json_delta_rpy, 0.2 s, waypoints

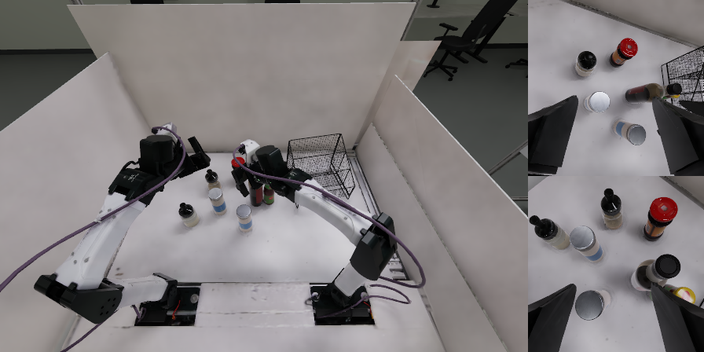R 341 27 266, 58 64 -50, 73 -69 -3, 91. L 350 198 344, 88 -11 -46, 8 -92 37, 92. Camera -126 -36 850, 63 0 -77, -1 -100 -1

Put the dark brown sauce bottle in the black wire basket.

{"right": {"position": {"x": 2.0, "y": -1.8, "z": 1.0}, "rotation": {"roll": 1.3, "pitch": -1.4, "yaw": -2.6}}, "left": {"position": {"x": -9.4, "y": 24.4, "z": -1.5}, "rotation": {"roll": 2.6, "pitch": -0.1, "yaw": 1.0}}}
